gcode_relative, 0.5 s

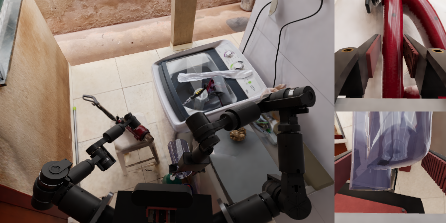R 137 -73 140, 5 16 -99, 12 -98 -15, 82. L 664 366 -382, 31 26 -91, 76 -65 7, 30. Camera -136 -19 1014, 57 3 -82, 5 -100 0

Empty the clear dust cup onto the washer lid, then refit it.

T1 G91 G1 X126.7 Y68.6 Z-223.7 A-7.2 B-7.5 C14.8 S41.7
T2 G91 G1 X0.0 Y0.0 Z0.0 A0.0 B0.0 C0.0 S0.0
